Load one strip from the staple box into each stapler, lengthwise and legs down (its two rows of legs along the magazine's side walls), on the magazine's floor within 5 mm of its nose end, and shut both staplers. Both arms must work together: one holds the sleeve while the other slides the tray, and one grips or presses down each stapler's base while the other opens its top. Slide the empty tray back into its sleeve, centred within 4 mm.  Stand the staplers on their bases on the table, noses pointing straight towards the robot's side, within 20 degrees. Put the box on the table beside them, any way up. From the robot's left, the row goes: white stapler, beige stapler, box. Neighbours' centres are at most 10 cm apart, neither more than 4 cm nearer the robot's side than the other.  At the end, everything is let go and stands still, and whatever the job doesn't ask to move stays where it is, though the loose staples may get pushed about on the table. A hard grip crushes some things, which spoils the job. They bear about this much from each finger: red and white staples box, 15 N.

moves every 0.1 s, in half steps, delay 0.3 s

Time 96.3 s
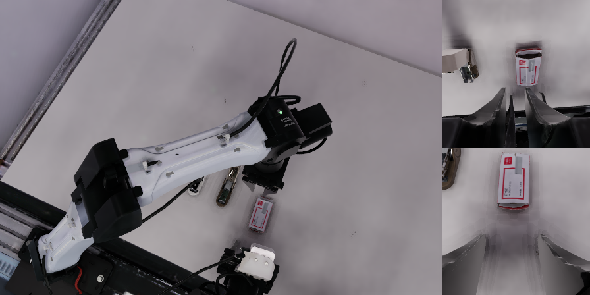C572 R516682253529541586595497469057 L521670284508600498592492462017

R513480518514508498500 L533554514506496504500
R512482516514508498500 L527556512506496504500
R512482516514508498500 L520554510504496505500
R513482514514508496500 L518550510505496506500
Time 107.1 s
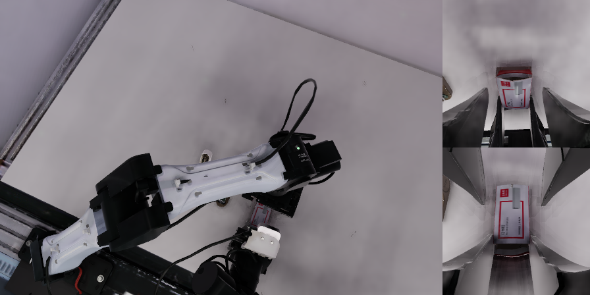C572 R520685264535535587593499463037 L525683275502600501591498459056

L493502519508494498500
L501496526508494494500
L505494526508496494500
L510494526509496491500
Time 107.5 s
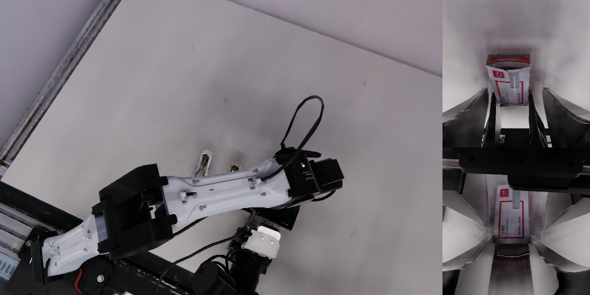C572 R520685264535535587593499463037 L523685270498600501591502458056

L510496526509496491500
L507500525508496494500
L505498526508496494500
L505498524508496494500
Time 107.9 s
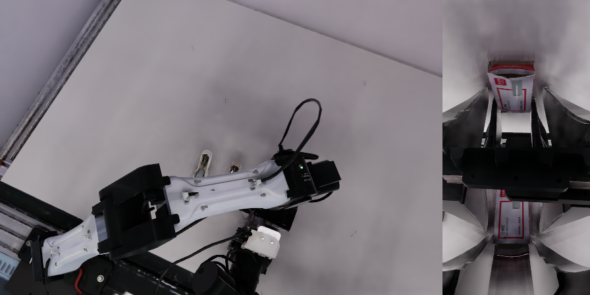C572 R520685264535535587593499463037 L522688270498600501591503458056

L505498524508496494500
L505498524507496497500
L505498526507496497500
L505498526507496497500
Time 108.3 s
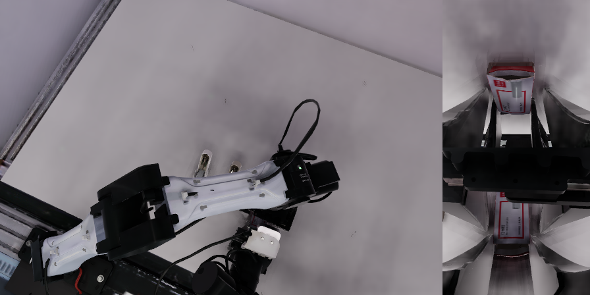C572 R520685264535535587593499463037 L522688270499600502591502458056

L505498524507496497500
L506496523507496497500
L506498522507496497500
L503498516505498497500
L502498510
hold
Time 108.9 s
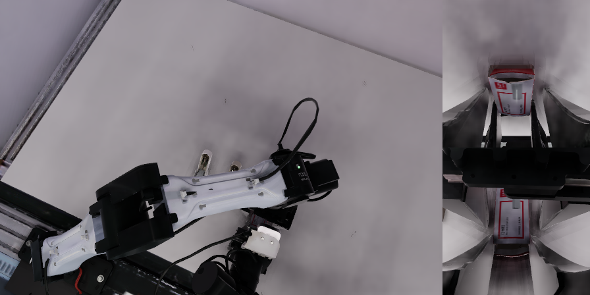C572 R520685264535535587593499463037 L523688271500600503591501459056

hold
hold
hold
hold
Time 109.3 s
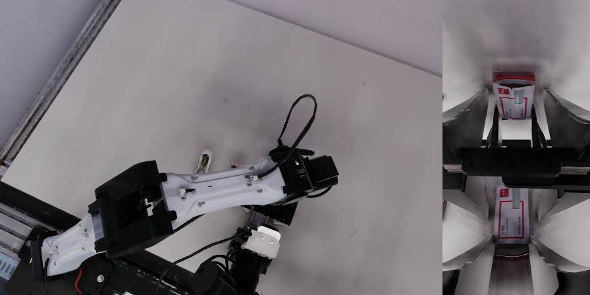C572 R520685264535535587593499463037 L523688273501600505592501460056

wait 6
R500502500500498500514 L499498498501500502495
R500500500500500500507 L499498498501500502495
R500500500500500500505 L498498496498500501493
L498500496498500501493
L497500495498500501493
L499500494496500502493
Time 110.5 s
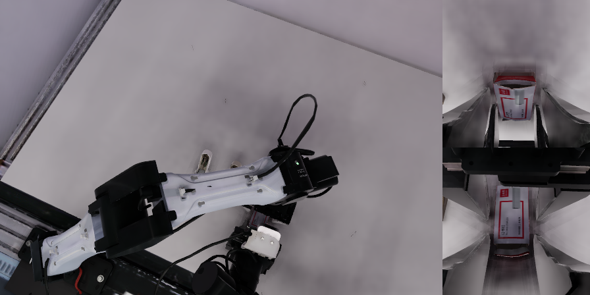C572 R520685264535535587593499463046 L523688273501600506592501460052

L499500494496500502493
L498500492496500502493
L501500493496500500493
L502500495497500499493
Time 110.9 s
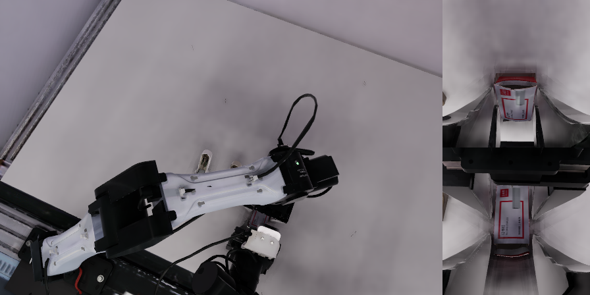C572 R520685264535535587593499463045 L523688274501600507592502460042

L504500494497500499495
L504500494497500499495
R496500495 L502500495497500499506
R494500492 L502500495
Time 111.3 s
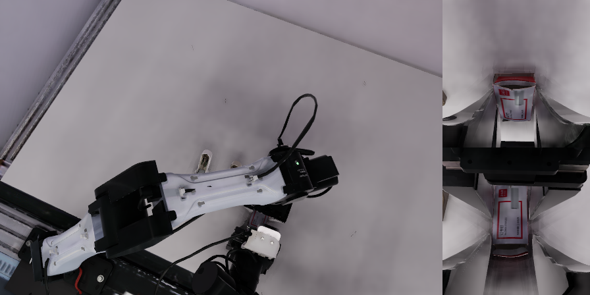C572 R520685264535535587593499463045 L523688274501600507592502460038

R494500492 L502500495
R492498488 L502500495
R492496488
R493496485501502497500
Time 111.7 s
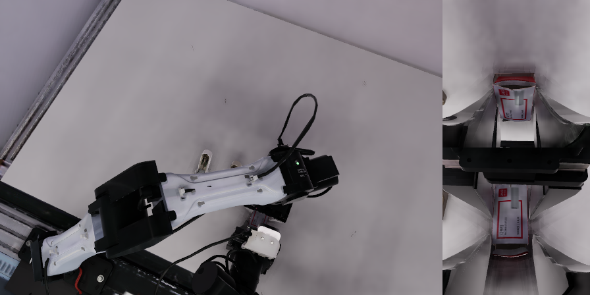C572 R520685264535535587593499463045 L523688274501600506592502460038

R493494485501504497500
R494494487
R498494490
R502494495
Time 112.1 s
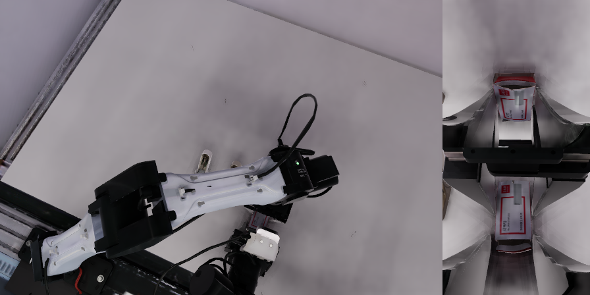C572 R519685263535535587593500463045 L523688273501600506592501460038

R504494494
R503494497
R503492497
R501492497
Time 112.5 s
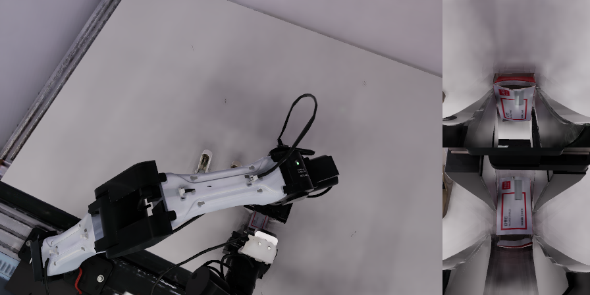C572 R518685262535535587593500462045 L523687273501600505592502461038

R502492499
R500494500
R500494500
R499494503
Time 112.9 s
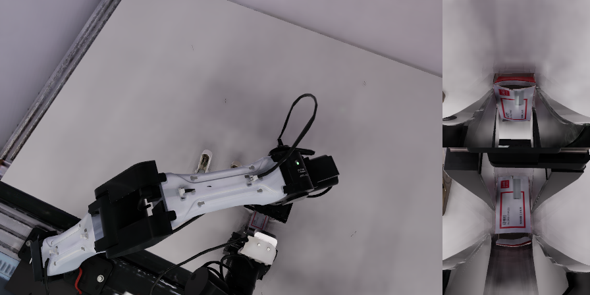C572 R519685262536535586592498462045 L523687273501600505592502461038

R499496503
R497496503
R497496503
R497496503
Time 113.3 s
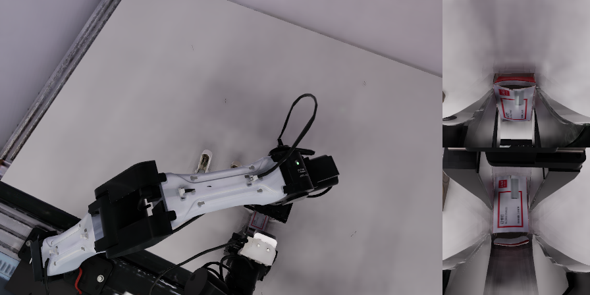C572 R519685261537535586592497461045 L523687273501600505592502461038

R496496502
R498496501
R498498501
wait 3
R497500499
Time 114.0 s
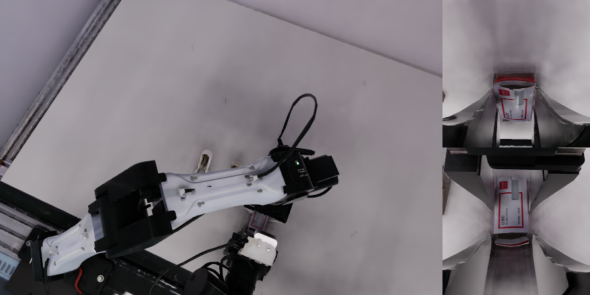C572 R519684261537535586592498461045 L523687273501600505592502461038

R497498497
R497498497
hold
hold
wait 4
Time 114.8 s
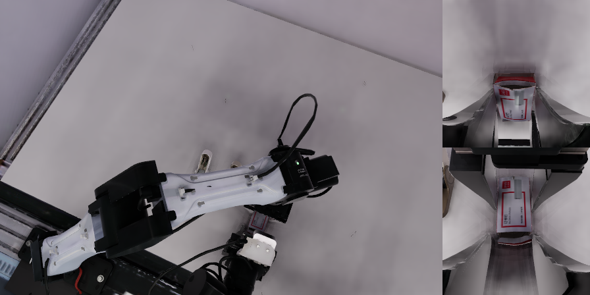C572 R518684261536535587592499462045 L523687273501600505592502461038

hold
hold
hold
hold
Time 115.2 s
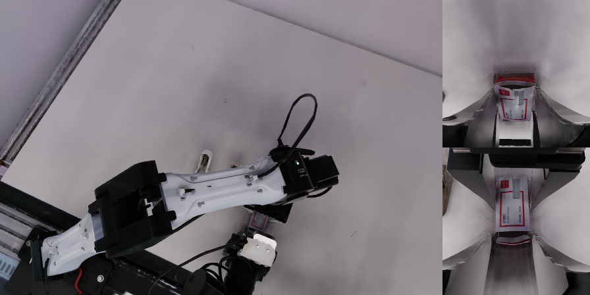C572 R518684261537535586592498461045 L523687273501600505592502461038

R500500500500500500495
R500502500500500500495
R500502500500500500493
R500500500500500500493
R500500500500500500493
R500500500500500500493
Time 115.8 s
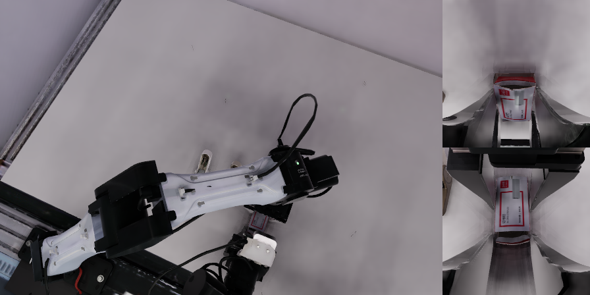C572 R518684261537535586592498461040 L523687273501600505592502461038

R500502500500500500493
R500500500500500500493
R500500500500500500493
R500500500500500500495
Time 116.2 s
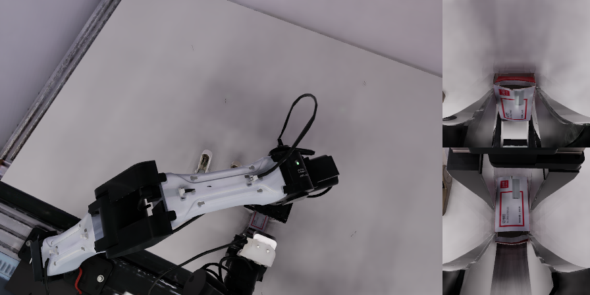C572 R518684261537535586592498461032 L523687273501600505592502461038

R500500500500500500506
hold
hold
hold
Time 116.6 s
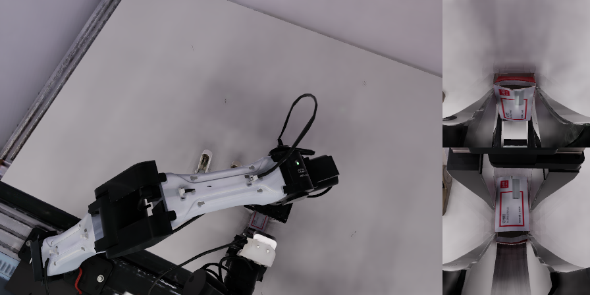C572 R518684261537535586592498461032 L523687273501600505592502461038

hold
R498500496
R497500493
R492502484
R491502476
R489502467
R490502463
R495502474
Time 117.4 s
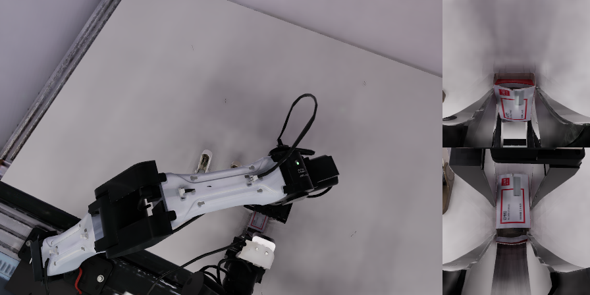C572 R518684260537534587592498462032 L523687273500600505592502461038

R497504475 L503502503
R498504477 L505502502
R495502476 L505502502
R498502481 L504502500
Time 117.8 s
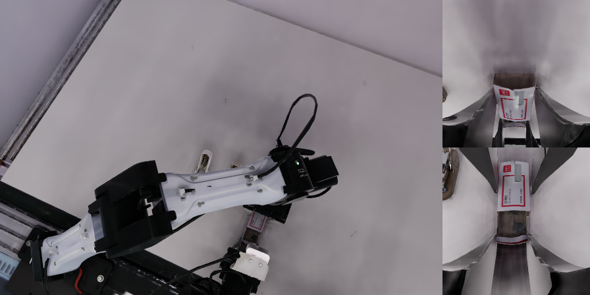C572 R515684256536534587593498462032 L522687273499600505592503460038

R501504482 L505502502
R501504482 L505502502
R498504481
R497504479
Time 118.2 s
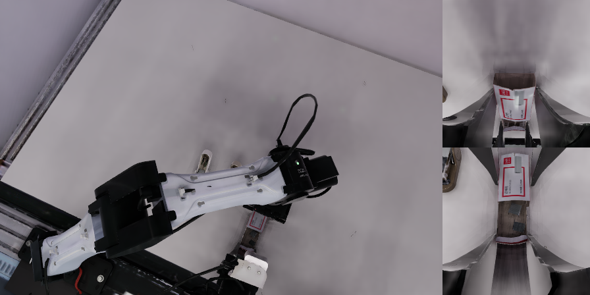C572 R514684253536534587592500462032 L523687273499600505592503460038

R500506487
R502508490
R503508497
R504508498
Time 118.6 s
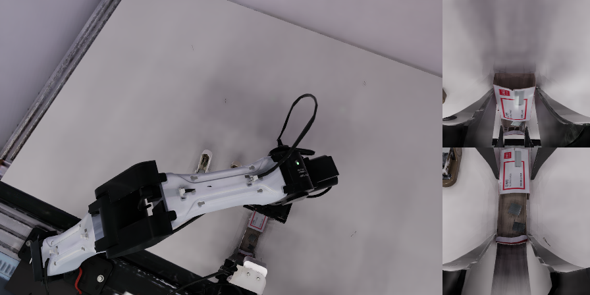C572 R513683250536534587592500462032 L523688273500600505592502460038

R504508498
R504508498
R504508498
R504506498
